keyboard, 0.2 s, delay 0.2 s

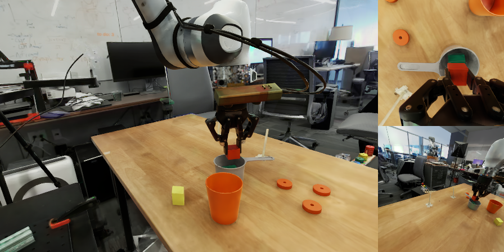R 103 232 505, 2 100 0, -99 2 -10, 33. Camera 326, -2 30 95, 100 6 0

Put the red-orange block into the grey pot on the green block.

> d1 x33
